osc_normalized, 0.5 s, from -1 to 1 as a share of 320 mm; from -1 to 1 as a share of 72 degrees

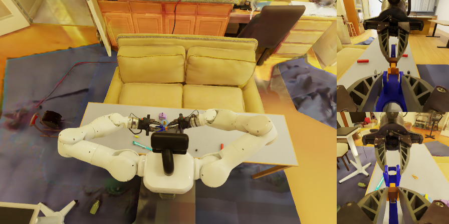R 312 12 439, -4 88 -47, 100 5 -1, 13. L 309 73 435, 5 -95 -29, -100 -5 0, 26. Camera -164 -8 1500, 49 3 -87, 6 -100 0

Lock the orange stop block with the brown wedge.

[0.000, -0.003, -0.020, 0.000, 0.000, 0.000, 1.00, -0.001, 0.000, 0.000, 0.000, 0.000, 0.000, 1.00]
